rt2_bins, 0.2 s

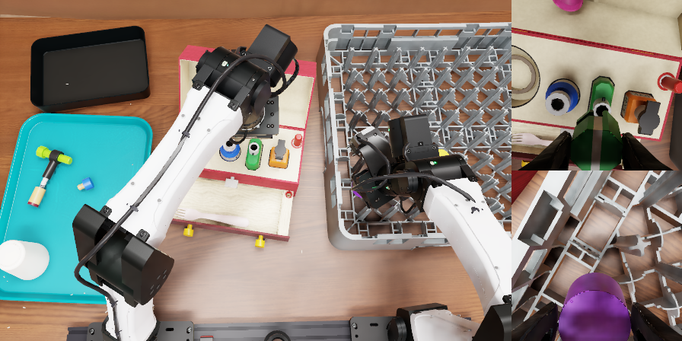R 288 -195 103, 29 17 -94, 49 -87 -1, 43. L 358 36 217, 22 -5 -97, -2 -100 4, 30. Camera 32 36 907, 33 -1 -94, -2 -100 1

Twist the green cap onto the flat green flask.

0 128 128 128 128 128 128 146 127 127 105 133 134 123 184
